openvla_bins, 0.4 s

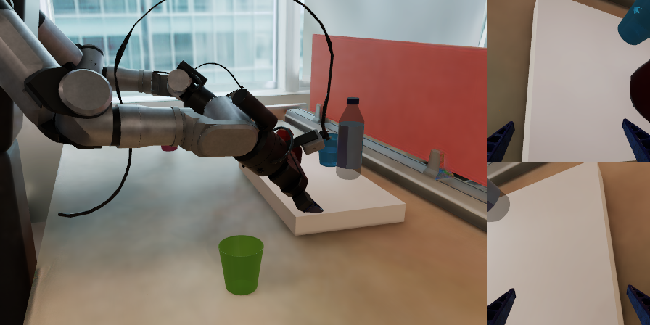R 150 66 1036, 66 41 62, 26 65 -71, 103. L 20 -65 1441, 81 57 11, 21 -11 -97, 103. Camera 467, -1 -95 -31

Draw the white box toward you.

134 142 135 128 128 128 255 134 143 132 128 128 128 255
